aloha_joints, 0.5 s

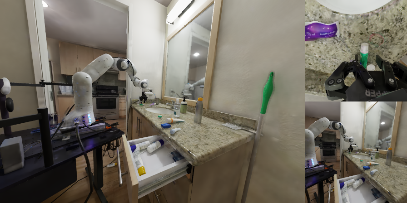R joints -15 43 19 -85 -3 126 -82, -32 719 44, -17 1 -99, -15 -99 1, 54. Camera 829 -219 232, -58 80 -13, 80 59 5
[-0.264, 0.742, 0.330, -1.486, -0.052, 2.205, -1.433, 0.61]

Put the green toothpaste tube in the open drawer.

[-0.248, 0.782, 0.320, -1.487, -0.054, 2.267, -1.414, 0.62]
